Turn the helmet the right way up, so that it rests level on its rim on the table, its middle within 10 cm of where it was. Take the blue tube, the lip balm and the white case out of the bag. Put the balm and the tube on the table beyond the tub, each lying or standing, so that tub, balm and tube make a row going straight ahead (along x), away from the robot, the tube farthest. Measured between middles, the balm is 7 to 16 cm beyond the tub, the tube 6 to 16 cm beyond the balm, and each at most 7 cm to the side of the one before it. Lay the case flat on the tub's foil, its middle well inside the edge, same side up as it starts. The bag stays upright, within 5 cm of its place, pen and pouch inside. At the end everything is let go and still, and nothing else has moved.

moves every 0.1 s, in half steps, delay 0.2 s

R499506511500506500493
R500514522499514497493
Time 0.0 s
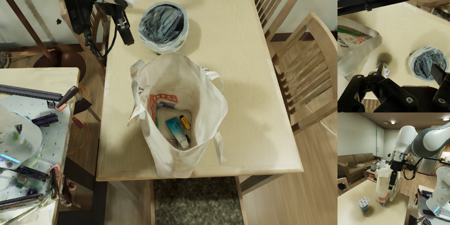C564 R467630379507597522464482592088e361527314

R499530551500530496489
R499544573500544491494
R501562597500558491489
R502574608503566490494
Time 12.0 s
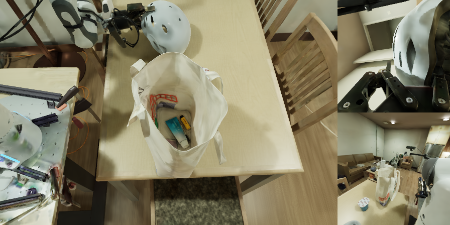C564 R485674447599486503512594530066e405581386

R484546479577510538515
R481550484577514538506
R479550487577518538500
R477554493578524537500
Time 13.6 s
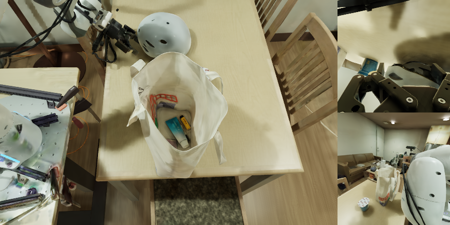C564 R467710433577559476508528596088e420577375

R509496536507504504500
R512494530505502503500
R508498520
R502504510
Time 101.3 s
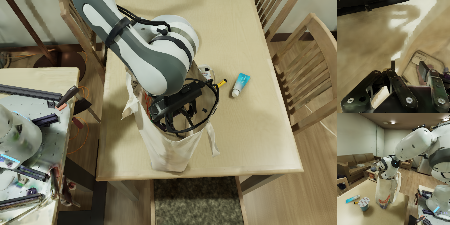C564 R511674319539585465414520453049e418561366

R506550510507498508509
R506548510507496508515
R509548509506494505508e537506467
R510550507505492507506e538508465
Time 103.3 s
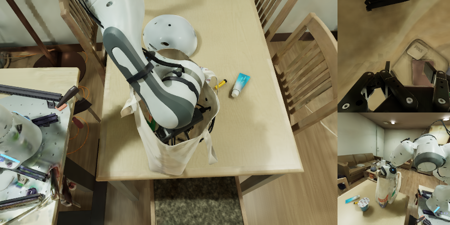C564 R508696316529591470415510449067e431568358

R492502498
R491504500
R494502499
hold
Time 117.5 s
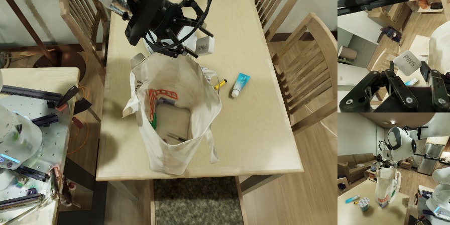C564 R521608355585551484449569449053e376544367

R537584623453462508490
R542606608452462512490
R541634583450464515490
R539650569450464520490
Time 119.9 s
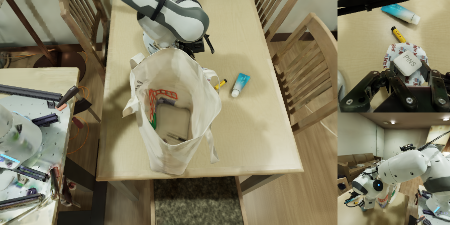C564 R527695390554584495504492400053e423582376

R504498497
hold
hold
R496500503
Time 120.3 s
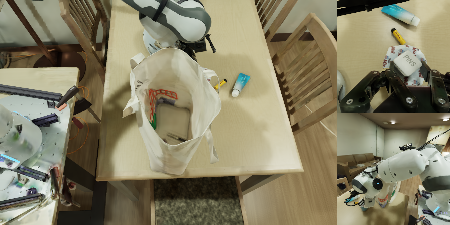C564 R528695389553584495505492400053e423582375

R496500503
R496500503
R496500503
R498500504
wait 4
R500498500500500500520
R500498500500500500520
R500500500500500500520
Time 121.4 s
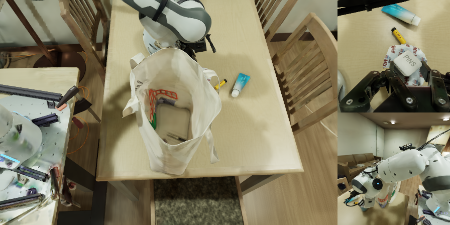C564 R528695390553585496505492400053e423582375

R498500499500500500513
R498500499500500500505
hold
hold
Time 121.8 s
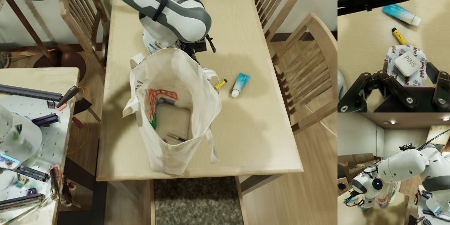C564 R528695390553584496505492400072e423582375

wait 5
R494486499
R492472498
R483442498
R476414495500500496500
R473390487500500487500
R470378480501500480500
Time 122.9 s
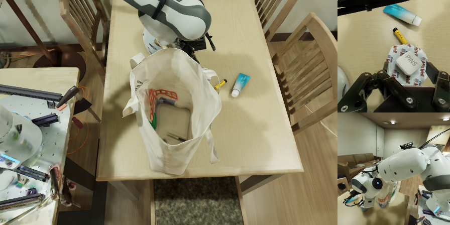C564 R527691391553585496505492400072e421579376

R470392479502502479500
R473414478504502479500
R481448479503502486500
R487474480503502490500
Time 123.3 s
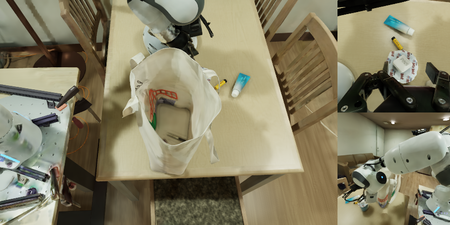C564 R524675390560580497505492400072e413569376

R496488482501502494500
R502494483501502494500
R504492488501502494500
R504492491
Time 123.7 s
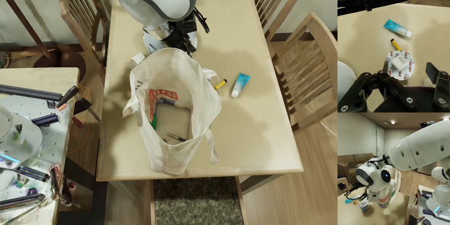C564 R522673389561579497505492400072e409565375

R501490494
R500492496
R499494497
hold
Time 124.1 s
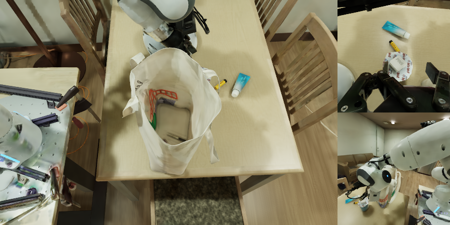C564 R523672388563578497504492400072e409564375

hold
hold
hold
hold
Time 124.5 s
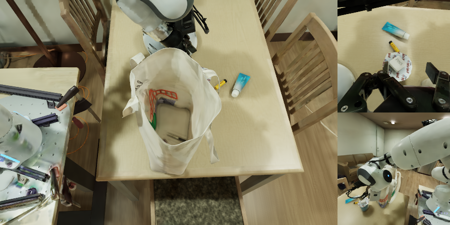C564 R523671388563577497504493400072e408563375

hold
hold
hold
hold
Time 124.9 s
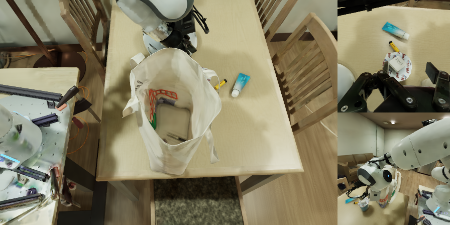C564 R523671388563577497504493400072e408563375

hold
hold
hold
hold
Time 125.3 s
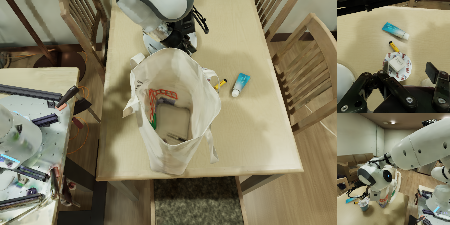C564 R523671388563577497504493400072e408563375

hold
hold
hold
hold
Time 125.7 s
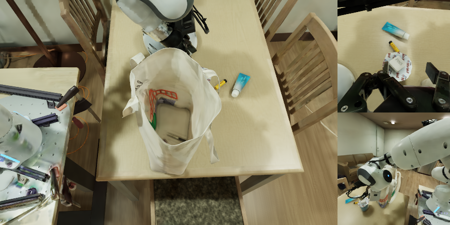C564 R523671388563577497504493400072e408563375

done
